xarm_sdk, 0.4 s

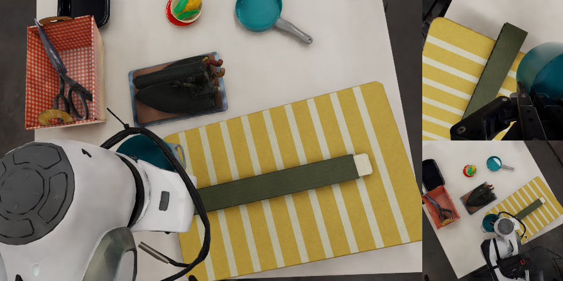R 441 -31 237, 0 4 -100, 78 63 2, 4. Camera 441 -209 784, 16 18 -97, 3 -98 -18
arm.set_servo_cartesian([440.5, -30.9, 237.0, 178.6, -1.8, 129.0])
arm.set_gripper_position(39)

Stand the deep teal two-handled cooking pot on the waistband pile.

arm.set_servo_cartesian([426.6, -98.4, 234.9, 177.9, 0.1, 127.7])
arm.set_gripper_position(0)
